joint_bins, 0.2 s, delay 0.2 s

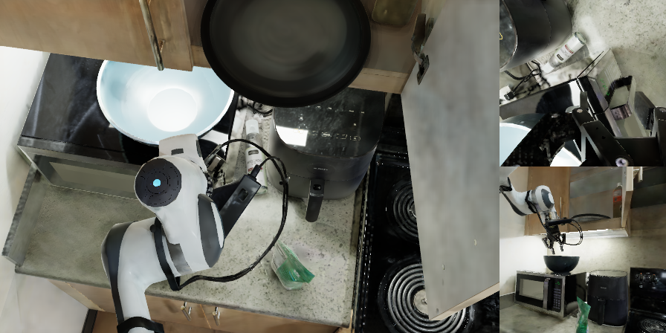R joints 12 -12 1 -115 -13 121 -40, 566 97 427, 33 -11 -94, -80 49 -34, 52. Camera 162 -20 1532, 38 3 -92, 9 -100 0

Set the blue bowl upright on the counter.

131 141 130 146 131 124 112 153
